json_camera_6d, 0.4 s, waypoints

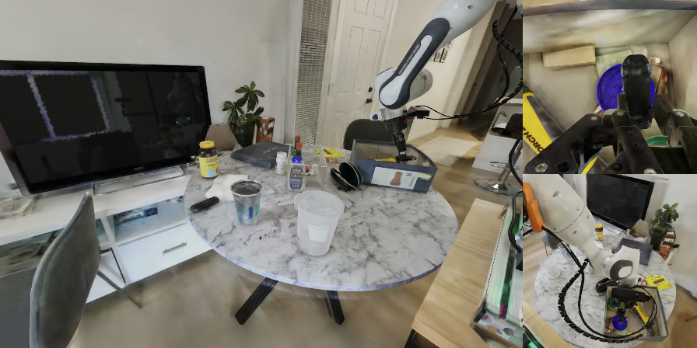R 594 -79 874, 37 90 25, -40 40 -83, 30. Camera 430, 0 -90 -43
{"arm": {"position": [0.594, -0.079, 0.874], "rotation": [0.841, -0.202, -0.502, -0.399, 0.396, -0.827], "gripper": 0.030}}

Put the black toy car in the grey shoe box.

{"arm": {"position": [0.615, -0.052, 0.905], "rotation": [0.851, -0.217, -0.478, -0.369, 0.401, -0.838], "gripper": 0.000}}
